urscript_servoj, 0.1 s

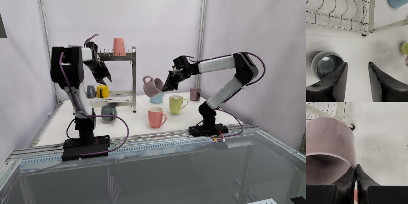R joints 36 50 35 -15 7 46, 245 -123 180, 77 41 -49, 6 -80 -59, 3. L joints -10 59 56 -34 13 -26, 289 200 237, 73 -36 -58, -6 -88 47, 32. Camera -824 188 469, 92 -22 -31, -23 -97 0
servoj([0.6287, 0.8797, 0.6149, -0.2612, 0.1146, 0.8056]) # right
rq_move(246) # right
servoj([-0.1818, 1.0321, 0.9860, -0.5986, 0.2276, -0.4597]) # left
rq_move(164) # left

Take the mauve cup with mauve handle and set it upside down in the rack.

servoj([0.6519, 0.8375, 0.5593, -0.0407, 0.0711, 0.7785]) # right
rq_move(255) # right
servoj([-0.2321, 1.0464, 1.0617, -0.8036, 0.2730, -0.6440]) # left
rq_move(122) # left
